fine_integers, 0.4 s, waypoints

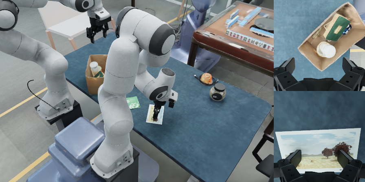R 326 -225 12, -6 12 -99, -88 -48 -1, 68. L 333 248 315, 0 0 -100, -100 0 0, 85. Camera -364 -707 998, 53 49 -69, 68 -73 0
32555,-22482,1184,-26400,15582,1643,6782,33305,24797,31533,-22196,22185,1,8499

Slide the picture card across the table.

28390,-24111,974,-27933,11803,3296,6777,33306,24797,31533,-22196,22185,1,8500
